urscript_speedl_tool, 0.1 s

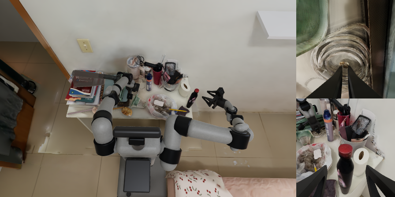R 396 956 535, -68 31 66, 70 -1 72, 55. L -102 1216 721, 5 98 18, -97 1 23, 8. Camera 1235, 1 88 47, 100 -1 0

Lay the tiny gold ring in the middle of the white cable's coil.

speedl(in_tool([0.000, 0.000, 0.000, 0.00, 0.00, 0.00]), a=5) # right
rq_move(98) # right
speedl(in_tool([-0.005, 0.008, 0.000, 0.00, 0.00, 0.00]), a=5) # left
rq_move(209) # left
